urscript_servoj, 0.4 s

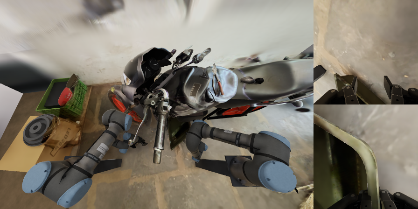R joints -33 -224 -72 38 74 -247, 328 -406 89, 34 0 -94, -80 -53 -29, 11. L joints -111 -202 -94 32 58 -157, 226 145 245, -10 -52 -85, 69 57 -44, 55. Camera 80 -19 1567, 44 2 -90, 0 -100 -2
servoj([-0.5760, -3.9133, -1.2535, 0.6595, 1.2852, -4.3118]) # right
rq_move(223) # right
servoj([-1.9341, -3.5240, -1.6415, 0.5585, 1.0192, -2.7420]) # left
rq_move(96) # left

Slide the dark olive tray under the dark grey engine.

servoj([-1.0413, -3.9229, -1.1263, 0.6717, 1.4372, -4.8964]) # right
rq_move(255) # right
rq_move(95) # left
